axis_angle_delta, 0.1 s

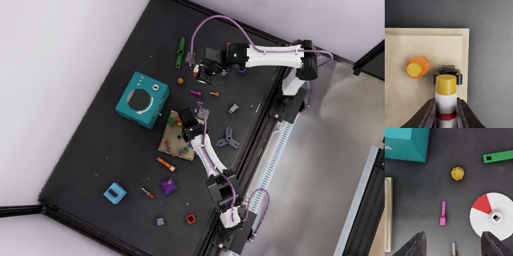R 372 -180 199, 48 6 -87, 14 -99 0, 40. L 292 6 53, 4 -29 -96, -99 -14 0, 14. Camera 192 275 1369, 9 -20 -98, -90 -43 0

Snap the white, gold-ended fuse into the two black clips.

right position: 0.0 0.0 0.0; rotation: -0.68 0.26 0.69 0.1; gripper: 4.0
left position: 0.0 0.0 -0.2; rotation: 0.63 0.56 -0.54 0.5; gripper: 0.0
